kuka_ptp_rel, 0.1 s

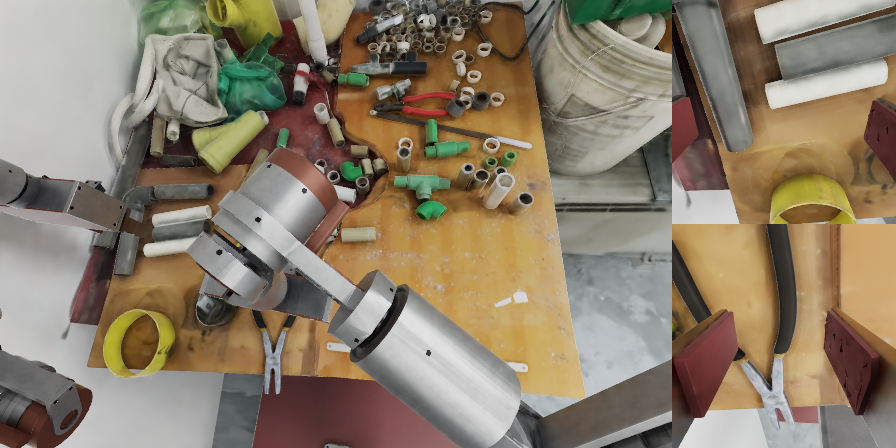R joints 155 -112 -142 -54 44 101 65, 397 107 64, 3 14 -99, -8 -99 -14, 45. L joints -116 -88 105 -109 -11 132 -19, 479 415 106, 4 -1 -100, -3 -100 1, 84. Camera 348 -58 589, 32 18 -93, 13 -98 -15

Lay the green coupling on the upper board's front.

R: PTP_REL {A1 0.04, A2 -0.13, A3 1.14, A4 -0.10, A5 -0.81, A6 0.77, A7 -0.48}
R: GRIP(44.3)
